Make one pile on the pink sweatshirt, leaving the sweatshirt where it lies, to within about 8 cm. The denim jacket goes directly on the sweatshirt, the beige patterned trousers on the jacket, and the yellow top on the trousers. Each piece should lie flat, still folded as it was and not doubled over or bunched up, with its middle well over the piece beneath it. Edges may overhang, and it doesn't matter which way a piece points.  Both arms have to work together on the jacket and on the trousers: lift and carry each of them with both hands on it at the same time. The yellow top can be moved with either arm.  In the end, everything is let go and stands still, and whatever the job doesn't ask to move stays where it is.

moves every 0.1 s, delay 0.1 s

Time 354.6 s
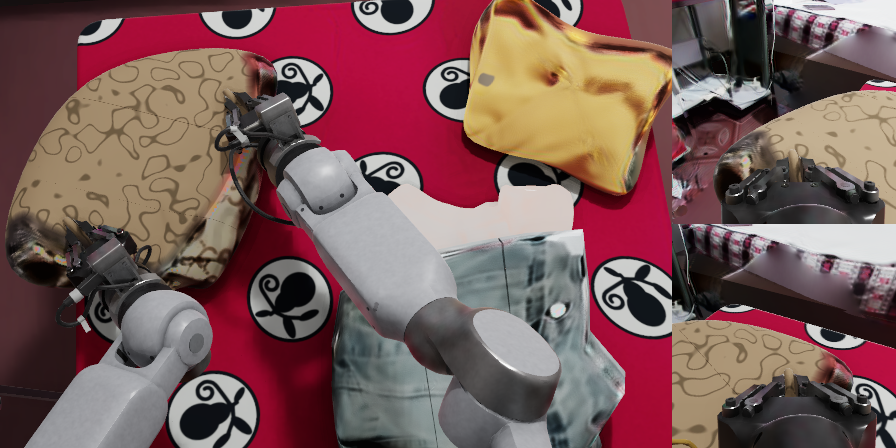C570 R462828417455557569584501554010e540748295 L411828367446555563576500565011e410771242

R500452503 L502456500
R499446505 L501451502
R499446506503500502491 L501451503e503501500
R499465505 L501470503e506503499
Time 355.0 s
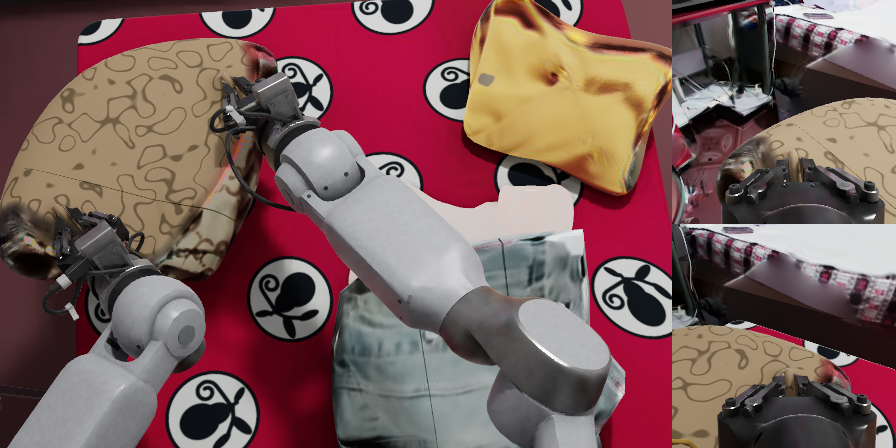C570 R462814416455558568584500555010e550745296 L411812366446556563576501565011e408770242

R500483504 L502489501
R501495502 L502500499
R502496502 L503500500
R502496502 L503499500
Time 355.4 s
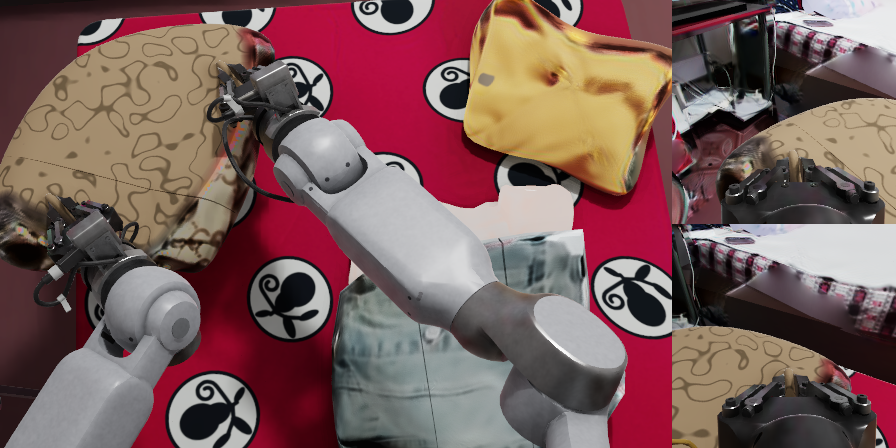C570 R461808417455557569584500555010e553744297 L411807367446555563576500565011e409771241

R501496502 L502499500
R501497502
R501497502
R500497502
